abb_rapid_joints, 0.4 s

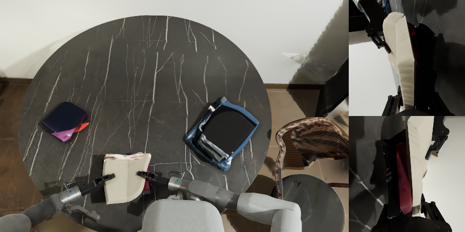R joints 42 22 -95 -81 -44 0 -9, 342 177 65, 27 91 -30, 9 29 95, 35. L joints -24 79 87 -83 51 -18 52, 321 303 68, 57 -76 -31, -16 26 -95, 33. Camera 19 34 1240, 47 2 -88, 8 -100 2
T_ROB_R: MoveAbsJ [42.3,22.0,-95.0,-80.9,-44.1,0.2,-9.3], vmax, fine, tool0;
T_ROB_R: g_MoveTo 34.6;
T_ROB_L: MoveAbsJ [-24.0,79.1,86.5,-82.9,50.7,-18.2,51.8], vmax, fine, tool0;
T_ROB_L: g_MoveTo 32.8;

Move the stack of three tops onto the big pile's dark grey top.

T_ROB_R: MoveAbsJ [42.5,23.2,-95.3,-84.2,-47.4,4.2,-9.7], vmax, fine, tool0;
T_ROB_R: g_MoveTo 28.4;
T_ROB_L: MoveAbsJ [-23.5,81.3,86.6,-85.9,51.9,-12.9,53.7], vmax, fine, tool0;
T_ROB_L: g_MoveTo 26.6;
